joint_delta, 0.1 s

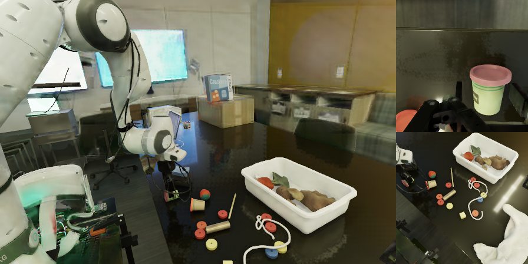R joints 27 39 8 -126 -18 163 51, 409 322 46, -3 -1 -100, 2 100 -1, 62. Camera 261 -432 555, 36 88 -30, 92 -40 -7

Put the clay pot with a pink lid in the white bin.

R517537483527489525508501
